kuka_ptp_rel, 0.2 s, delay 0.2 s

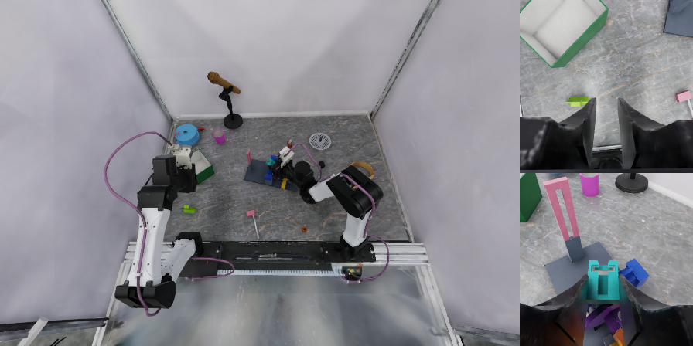R joints 36 106 36 63 -7 -2, 366 -7 114, 71 69 -11, 70 -72 1, 32. L joints 0 46 58 -56 4 4, 216 294 236, 71 -7 -70, -10 -99 -1, 22. Camera -173 0 971, 50 5 -87, 1 -100 -5

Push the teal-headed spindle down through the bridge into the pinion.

R: PTP_REL {A1 -0.15, A2 -0.03, A3 1.00, A4 -1.74, A5 -0.08, A6 0.26}
R: GRIP(0.0)
